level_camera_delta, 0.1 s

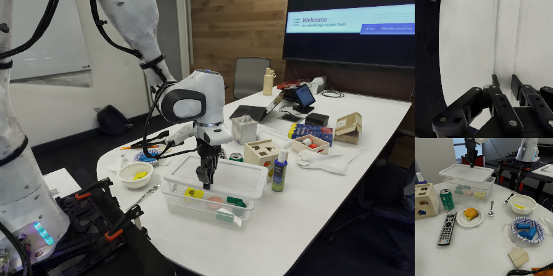R -7 448 583, -3 100 -5, 36 6 93, 24. Camera 631, -1 44 90, 100 2 0

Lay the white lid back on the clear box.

R485514499501493499476
